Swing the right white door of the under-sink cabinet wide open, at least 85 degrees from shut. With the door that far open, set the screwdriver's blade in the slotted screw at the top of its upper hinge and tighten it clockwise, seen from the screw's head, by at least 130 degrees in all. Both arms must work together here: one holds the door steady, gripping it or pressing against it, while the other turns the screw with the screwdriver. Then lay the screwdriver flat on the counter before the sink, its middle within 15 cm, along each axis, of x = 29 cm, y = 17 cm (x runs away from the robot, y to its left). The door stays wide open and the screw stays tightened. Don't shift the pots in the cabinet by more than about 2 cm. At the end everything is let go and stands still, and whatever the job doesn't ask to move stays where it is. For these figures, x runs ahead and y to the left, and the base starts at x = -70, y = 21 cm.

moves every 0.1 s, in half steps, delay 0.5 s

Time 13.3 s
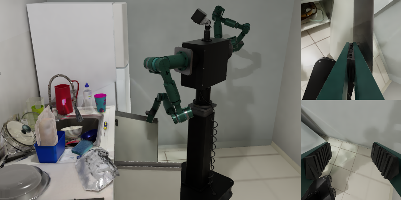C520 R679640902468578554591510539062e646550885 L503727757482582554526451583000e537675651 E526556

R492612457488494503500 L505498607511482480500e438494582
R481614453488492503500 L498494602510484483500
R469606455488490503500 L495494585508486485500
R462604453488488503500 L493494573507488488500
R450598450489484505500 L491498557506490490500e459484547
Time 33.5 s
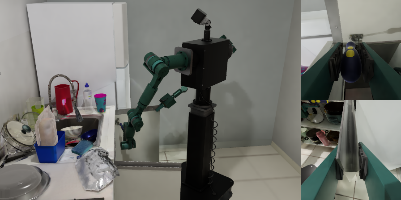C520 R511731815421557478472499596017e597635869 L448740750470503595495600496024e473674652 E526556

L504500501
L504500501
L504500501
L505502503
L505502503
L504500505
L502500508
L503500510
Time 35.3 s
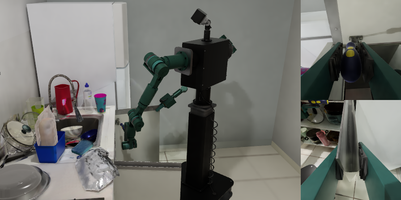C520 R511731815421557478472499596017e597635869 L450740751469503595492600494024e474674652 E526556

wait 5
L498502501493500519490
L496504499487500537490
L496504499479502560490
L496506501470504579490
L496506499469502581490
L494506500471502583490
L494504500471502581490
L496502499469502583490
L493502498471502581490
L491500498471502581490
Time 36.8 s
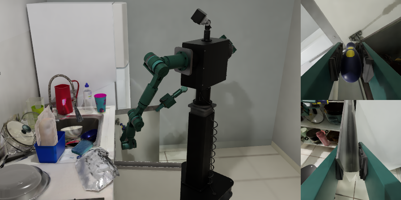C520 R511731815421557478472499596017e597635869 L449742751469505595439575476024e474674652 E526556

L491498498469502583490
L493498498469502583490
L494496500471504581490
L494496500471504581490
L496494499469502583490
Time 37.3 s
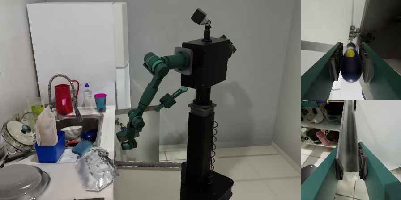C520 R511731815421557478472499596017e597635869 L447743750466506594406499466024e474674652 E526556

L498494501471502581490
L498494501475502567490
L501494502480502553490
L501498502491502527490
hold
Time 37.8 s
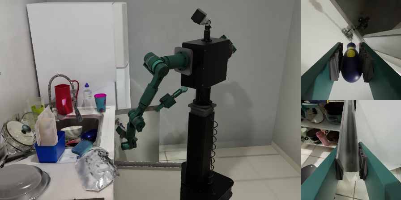C520 R511731815421557478472499596017e597635869 L444742749463505593439424480024e474674651 E526556

L505500495
L504500486
L509498479
L514498475
L514498477
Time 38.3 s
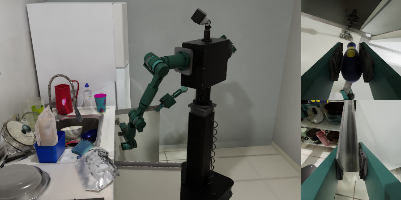C520 R511731815421557478472499596017e597635869 L444741749463503593472404492024e475674650 E526556

L516496483
L508498492
hold
hold
hold
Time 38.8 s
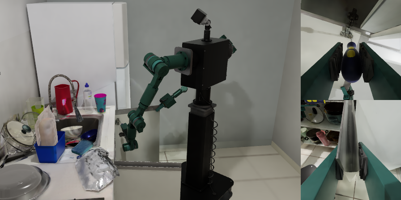C520 R511731815421557478472499596017e597635869 L448740745464503593472404492024e474674648 E526556

R500500500500500500540 L506498492504500491490
R500500500500500500540 L512496484507500481490
R500500500500500500537 L522490469516502462490
R500500500500500500526 L531484456525502443490
R500500500500500500514 L531476448529502427490
L531468448532502416490
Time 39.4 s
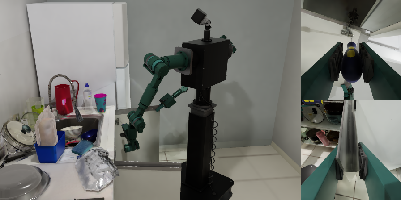C520 R511731815421557478472499596023e597635869 L449740744464503593470405491024e473674644 E526556

R507494502 L520458455532500414490
R514490504 L512448461533500410490
R527482507 L503446466531500410490
R536474511 L501446468529500411490
R547468518 L502444470530500408490
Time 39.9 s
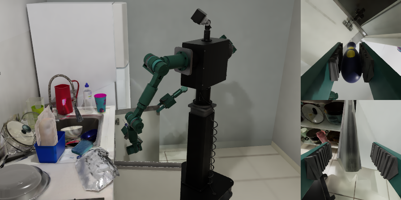C520 R511731815421557478472499596060e597634870 L457734733467501594423442473024e469670635 E526556

R551462519 L502446470531500410490
R549464519 L501444468531500410490
R542470517 L500444469529500411490
R530480512 L494448464528498409490e480454452
R517488508 L489454460526496409490e485454452
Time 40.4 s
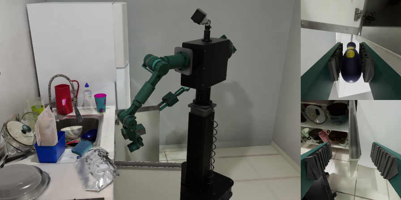C520 R519726816421557477472500596060e601631874 L460719724468501595410532469024e460661621 E526556

R507494504 L483458453524494410490
L477458448524492410490
L475460449522492410490
L473458447522492409490
L464464448519492413490
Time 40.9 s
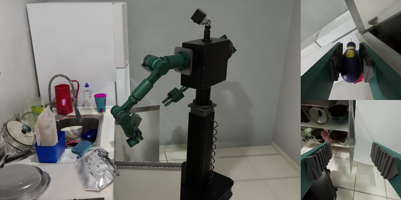C520 R529719819421557477472500596060e606625881 L459705715468503595472595488024e453649611 E526556

L459470449518492418490
L441478452514490425490
L427486454512490432490
L418494459508490446490
L417502463504492457490
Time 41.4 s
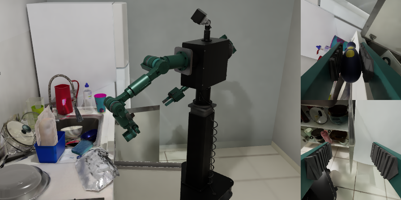C520 R529719819421557477472500596060e607625881 L451693702467510594556582511024e446631601 E526556

L430506472501494468490
L445508480501496481490
L463506488501498489490
L479504493
L491502498
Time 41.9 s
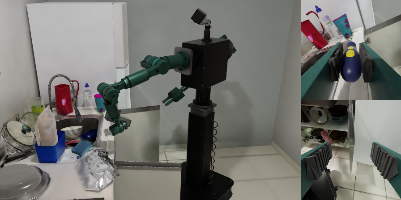C520 R529719819421557477472500596060e607625881 L431691690468522592592530525024e440613597 E526556

hold
hold
hold
L498506499
L498512499
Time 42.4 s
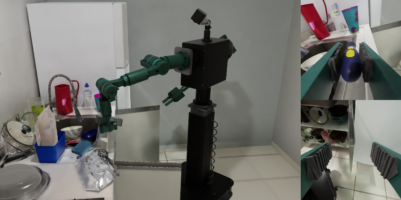C520 R529719819421557477472500596060e607625881 L424692688469524592594524526024e439609597 E526556

L494526500
L492536500
L494536500
L496536501
L498528501
L500524500
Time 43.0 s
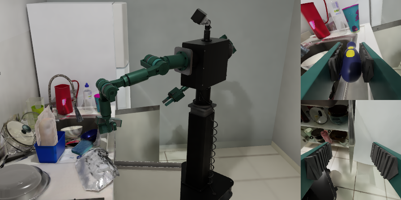C520 R529719819421557477472500596060e607625881 L423696687469524592594524526024e440612598 E526556

L500522500
L502520499
L502514499
L501508502
L500504500
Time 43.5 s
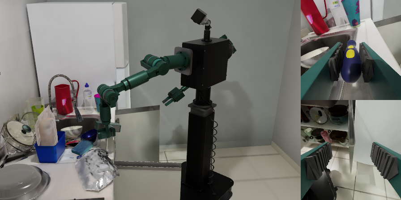C520 R529719819421557477472500596060e607625881 L422704687468523592593524526024e440619600 E526556

hold
L502502499499500498514
L500502500499500498513
L500500500500500500509
hold
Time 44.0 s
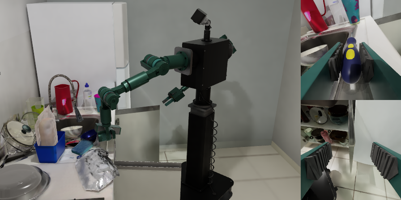C520 R529719819421557477472500596060e607625881 L422706687468523592594524526024e441621601 E526556

hold
hold
hold
hold
L501492498
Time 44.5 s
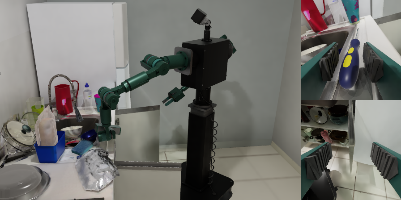C520 R529719819421557477472500596060e607625881 L422707687469524592594523526037e441621601 E526556

L503482495
L508466491500496500500
L518454489500492500500
L538462493500484500500
L556472499500476500500
L550484500499480498500
L533492499499486496500
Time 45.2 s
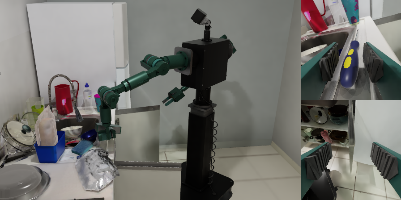C520 R529719819421557477472500596060e607625881 L423703686468524592594523527037e441620600 E526556

L515496500499492498500
hold
hold
hold
hold
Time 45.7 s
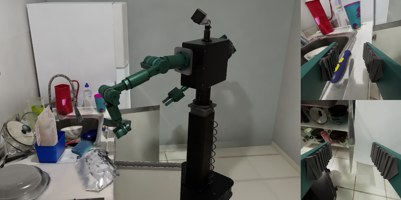C520 R529719819421557477472500596060e607625881 L434696686454524585588524541037e442618597 E526556

hold
hold
hold
hold
hold
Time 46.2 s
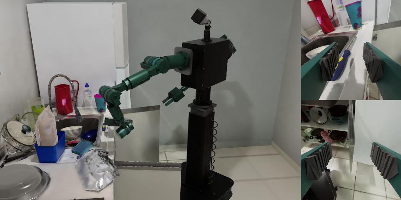C520 R529719819421557477472500596060e607625881 L434695686453524585588523542037e443618597 E526556

hold
hold
hold
hold
hold
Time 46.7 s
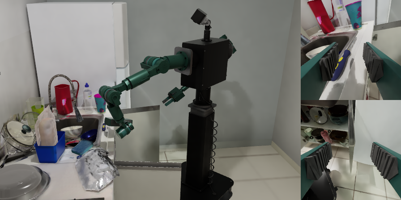C520 R529719819421557477472500596060e607625881 L434695686453524585588523542037e443618597 E526556

done
